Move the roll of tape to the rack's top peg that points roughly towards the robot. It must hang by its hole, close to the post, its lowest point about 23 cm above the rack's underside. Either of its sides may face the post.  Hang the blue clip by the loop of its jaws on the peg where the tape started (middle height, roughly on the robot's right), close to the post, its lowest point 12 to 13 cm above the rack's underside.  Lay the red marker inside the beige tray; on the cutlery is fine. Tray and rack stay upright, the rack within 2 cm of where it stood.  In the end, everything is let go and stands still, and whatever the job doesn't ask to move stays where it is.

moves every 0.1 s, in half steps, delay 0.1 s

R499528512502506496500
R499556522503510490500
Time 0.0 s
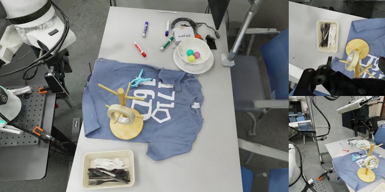C563 R445638329505598481489520597089e322561348

R496582535504514485500
R494576533504512485500
R492580533504514483495
R494582533506516481495
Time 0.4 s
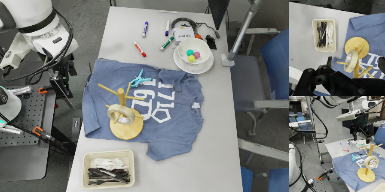C563 R446649332509598481495519598087e322561348

R494588533506518479500
R491572527504516483500
R494574521504516483488
R502578514504518481488
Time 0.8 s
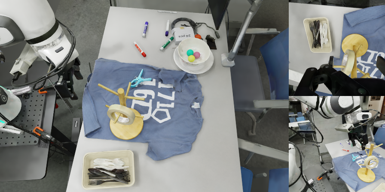C563 R446660337515597483504517598081e322560349

R509588509504518479491
R507576505502516484500
R510580499502516486495
R518582496502516484495
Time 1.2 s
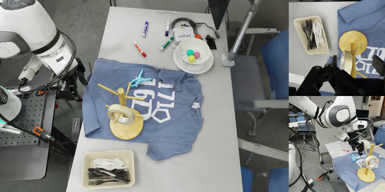C563 R447672339522596484513513598070e326560350

R523588493502518484500
R517578492500514486500
R517572492501512488500
R519560492503512490500
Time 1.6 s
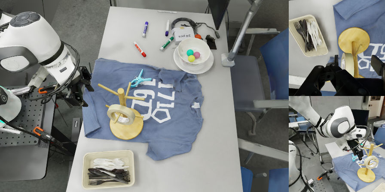C563 R450683338528595483520511597066e335558351

R519550492503510490500
R515544492503510492500
R513538492501508492500
R509530495501506494500
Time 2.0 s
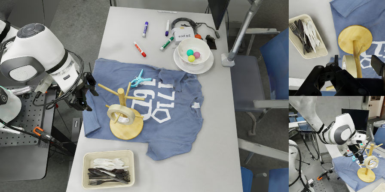C563 R453690337531594483525509596066e344558351

R510524497501506494500
R510520497501506494500
R512518497501506494500
R512518497501504494500
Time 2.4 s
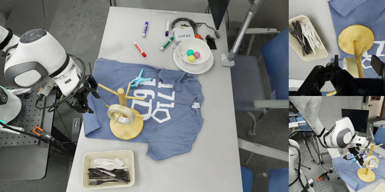C563 R453693337532593483527508596066e349558351

R512514497
R512508497
R510502499
R510498499
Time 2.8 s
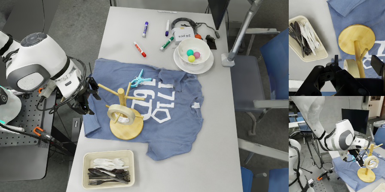C563 R454696336533593483528507596066e351558350

R508498501
R508498499
R506498499
hold
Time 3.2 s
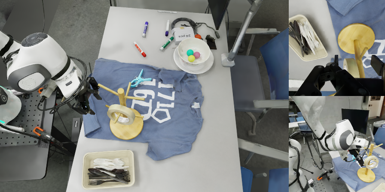C563 R455695337534592483528507596066e352558350

hold
hold
hold
hold
R500500500500500500486
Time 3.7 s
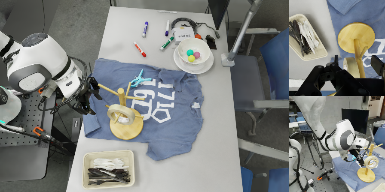C563 R455695336534592483529507596066e352558350

R500500500500500500486
R500500500500500500489
hold
hold
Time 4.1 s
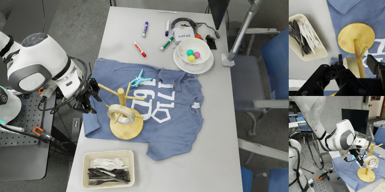C563 R455695337534592483529507596052e352558350

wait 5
R485492474500502500506
R470486449500502500506
R460482432
R436454467496502500500
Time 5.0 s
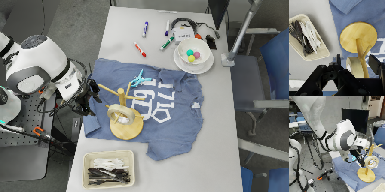C563 R454695331533593482531507595059e349558350

R413426514494502501500
R394400560492504501500
R406414559492502501500
R395406564492502499500
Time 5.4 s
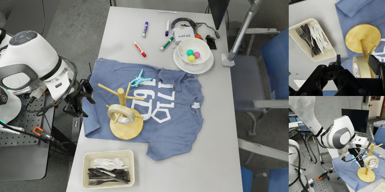C563 R447686334533592479533509594059e334559352

R384406563494504501500
R375400572494506503500
R371392583494508501500
R399422564498506498500
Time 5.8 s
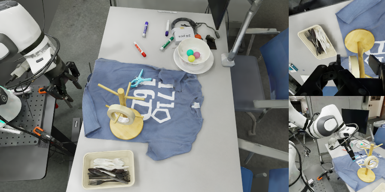C563 R435672343530592474536515592059e308567353

R397424564498506496500e344612439
R393428564498508500500e373608430
R384420578498508502500
R384410592498508502500
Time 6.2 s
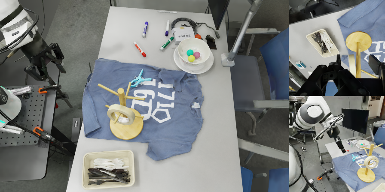C563 R422659352530590468540518590059e288580347

R386404595498508502500
R402422596498508504500
R418444596499506506500
R438470577501504508500
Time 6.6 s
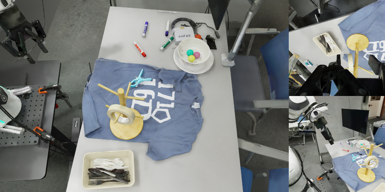C563 R410646365532588464545520587059e280588341

R455496582501506510500
R468514590499506512500
R473522586499506512500
R484536588500506514500
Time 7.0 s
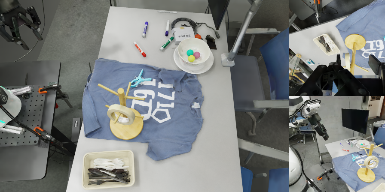C563 R407644375532586461548521585059e282586343

R496546589500506514500
R506552592500506514500
R508544574502504514500
R516550571504504514500
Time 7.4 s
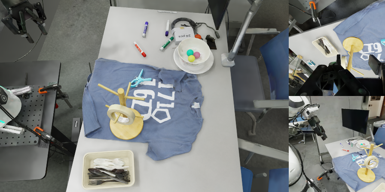C563 R408650385530585457550524583059e289579348

R522558570503506512500
R527566575503506510500
R534576573501506510500
R539582564501506510500
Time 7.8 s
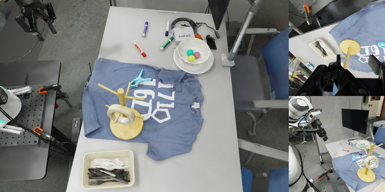C563 R413658393528585456552525582059e299572357

R545582555499508510500
R551582543499508510500
R554582534499506510500
R556584530499506510500
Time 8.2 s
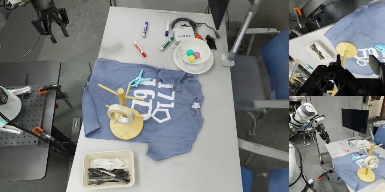C563 R421669398525585453555528579059e314566365

R541566524501504510500
R539568522501506508500
R543568521501506508500
R548576519501506506500
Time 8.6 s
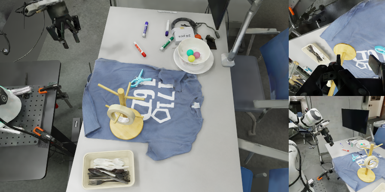C563 R428678399523584450556530577059e332562369

R538566520503504508500
R534570520505506509500
R525552521505504509500
R526560519503508512500e712530401
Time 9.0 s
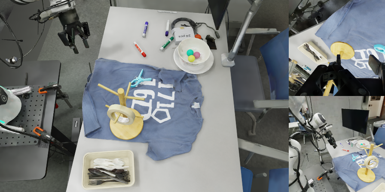C563 R436687399525582449557530576059e354561364

R532568516501510512500
R526564513501508512500
R527578511500510514500
R531582509495508513500
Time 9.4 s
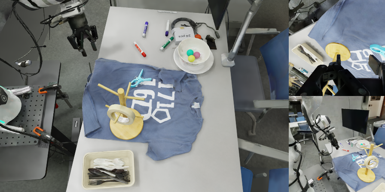C563 R443695401522584451559529575059e377566355

R539584508491508511500
R529570507491506509500
R531572505489506509500
R537574504489506507500
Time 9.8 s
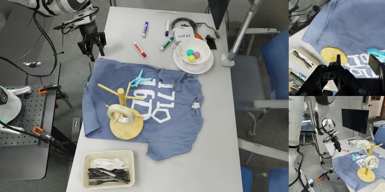C563 R450705401519584450561530573059e393575352

R544578501489506507500
R534566500489506507500
R534570500489506507500
R538572500487506508500
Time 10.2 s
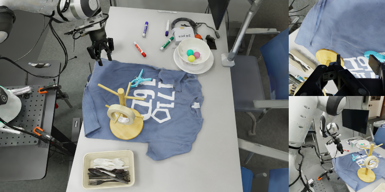C563 R457715402516584448563532571059e403584354

R544578501487506506500e554576550
R534568500487504506500e542564548
R536570500487504506500
R538570502487504506500
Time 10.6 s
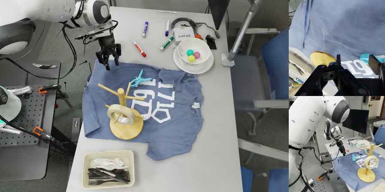C563 R464725402514583446565533568059e410593357

R546574499487504506500
R536564498487502506500
R536572498487502506500
R534576498485502508500
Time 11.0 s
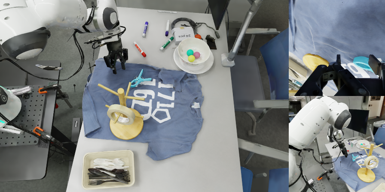C563 R472734402513582445567534566059e415603361

R536578498485502508500
R528566499487500508500
R514564496487498508500
R501556494489496507500
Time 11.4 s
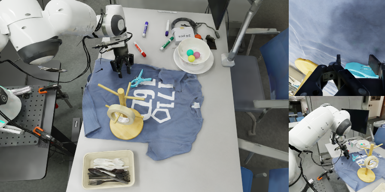C563 R477745402511581443570535563059e419612364

R493548493489494507500
R489554491491494507500e502534536
R489560489491494509500e502538534
R489566489493494509500
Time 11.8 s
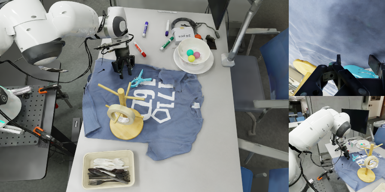C563 R478745402512580441570536562058e419615366

R487572489495494509500
R487578487497496510500
R487584487497496510500
R487590487499496510500
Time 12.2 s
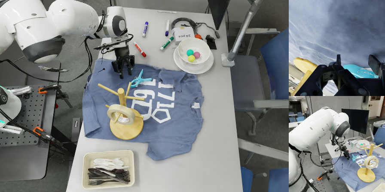C563 R478745402512578439569537562058e419615367

R486592485499496510500
R486592485499498510500
R486592485499498510500
R486592485499498510500
R486592485499498510500
R484592486501498510500
R484592486501498512500
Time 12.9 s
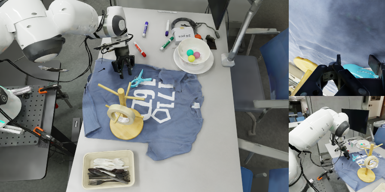C563 R478745402513578439569537562058e419615368

R484592486501498512500
R484592486501498512500
R493546493501498506500
R500500500500500500500
R497456508
R494414515
R474386499502494502500
R451372479503490506500
R429388442503484508500e434352451
